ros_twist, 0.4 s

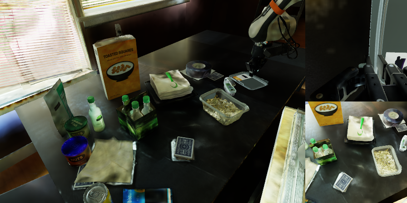R 294 -543 40, -1 -1 -100, 53 85 -1, 15. Camera 203 501 549, 49 -63 -60, -81 -58 -5

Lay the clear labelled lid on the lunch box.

twist: {linear: {x: 0.032, y: 0.240, z: 0.087}, angular: {x: 0.03, y: -0.03, z: 0.12}}
gripper: {position: 0.000}
